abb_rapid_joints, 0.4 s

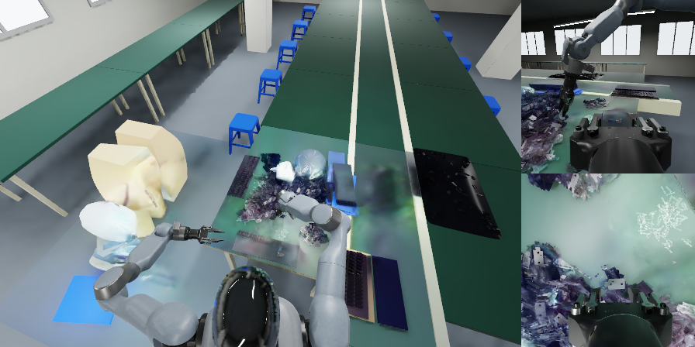R joints 37 76 -113 61 -62 34 1, 665 -138 35, 31 6 -95, -58 80 -13, 46. L joints 7 -27 50 -70 -71 -27 77, 440 190 184, 1 -99 -17, -100 -1 -1, 43. Camera -45 -37 1284, 64 2 -77, 1 -100 -2
T_ROB_R: MoveAbsJ [37.0,76.1,-113.3,60.9,-62.4,33.5,0.6], vmax, fine, tool0;
T_ROB_R: g_MoveTo 46.1;
T_ROB_L: MoveAbsJ [7.0,-26.8,50.2,-69.8,-71.0,-26.7,77.2], vmax, fine, tool0;
T_ROB_L: g_MoveTo 42.8;

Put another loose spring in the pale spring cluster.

T_ROB_R: MoveAbsJ [39.8,74.1,-112.2,67.5,-56.1,35.5,-5.1], vmax, fine, tool0;
T_ROB_R: g_MoveTo 45.4;
T_ROB_L: g_MoveTo 42.2;
